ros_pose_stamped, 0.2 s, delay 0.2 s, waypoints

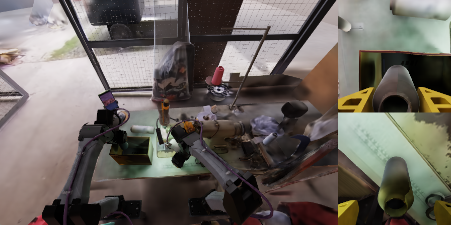R 218 -99 465, 8 10 -99, 77 -64 0, 70. L 298 231 572, 41 0 -91, -1 -100 -1, 38. Camera -59 -34 1196, 64 -1 -77, -3 -100 -2
right_pose: {position: {x: 0.2178, y: -0.0993, z: 0.4650}, orientation: {x: -0.904, y: -0.422, z: -0.059, w: 0.028}}
right_gripper: {position: 0.0699}
left_pose: {position: {x: 0.2979, y: 0.2308, z: 0.5715}, orientation: {x: -0.977, y: 0.008, z: -0.212, w: 0.003}}
left_gripper: {position: 0.0385}

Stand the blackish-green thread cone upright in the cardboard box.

right_pose: {position: {x: 0.2189, y: -0.0975, z: 0.4480}, orientation: {x: -0.905, y: -0.421, z: -0.052, w: 0.026}}
right_gripper: {position: 0.0698}
left_pose: {position: {x: 0.3067, y: 0.2283, z: 0.5152}, orientation: {x: -0.971, y: 0.011, z: -0.239, w: -0.006}}
left_gripper: {position: 0.0000}
